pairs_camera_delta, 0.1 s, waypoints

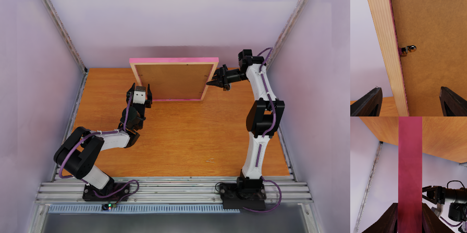R 158 -166 934, -90 13 41, 2 96 -27, 20. L -149 -133 888, 6 -93 35, 99 9 7, 59. Camera 967, 1 -51 -86

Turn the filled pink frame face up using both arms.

R: position x=+0 y=+0 z=+0 rotation rx=-0.2 ry=-0.3 rz=+0.7 grip=-20 | L: position x=-20 y=+0 z=-61 rotation rx=+2.9 ry=+13.2 rz=+0.3 grip=+1
